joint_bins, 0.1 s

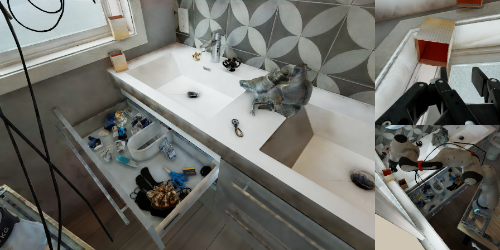R joints 13 30 10 -65 0 122 -38, 761 294 309, 41 23 -88, -81 54 -23, 34. Camera 106 -475 434, 63 36 -69, 46 -89 -5

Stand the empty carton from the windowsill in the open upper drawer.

129 132 128 131 128 128 128 86
